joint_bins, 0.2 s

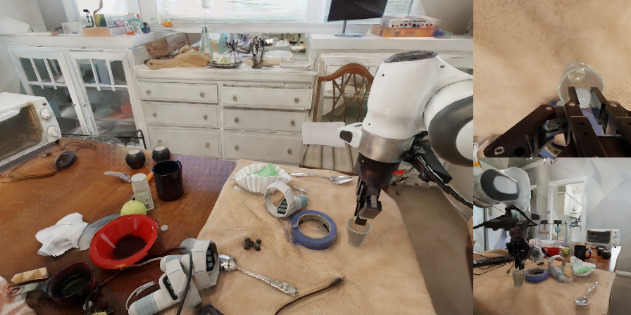R joints 19 -6 -19 -160 -7 155 -8, 378 13 88, 0 -2 -100, -27 96 -2, 20. Camera 384 532 507, 45 -73 -51, -85 -52 -1

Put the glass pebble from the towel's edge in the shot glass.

129 132 128 128 131 132 126 0
